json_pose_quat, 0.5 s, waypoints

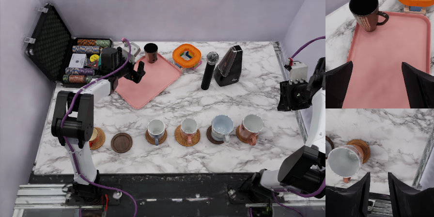R 267 -395 199, 48 10 -87, 18 -98 -1, 30. L 520 159 115, 75 -53 -39, -60 -80 -7, 83. Camera -165 47 947, 49 -1 -87, -1 -100 0
{"right": {"position": [0.267, -0.395, 0.199], "rotation": [0.030, -0.964, -0.086, -0.250], "gripper": 0.030}, "left": {"position": [0.520, 0.159, 0.115], "rotation": [0.149, 0.784, -0.282, 0.532], "gripper": 0.083}}

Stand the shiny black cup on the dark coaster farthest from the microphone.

{"right": {"position": [0.267, -0.396, 0.199], "rotation": [0.029, -0.964, -0.086, -0.249]}, "left": {"position": [0.674, 0.092, 0.125], "rotation": [0.162, 0.776, -0.241, 0.560], "gripper": 0.084}}
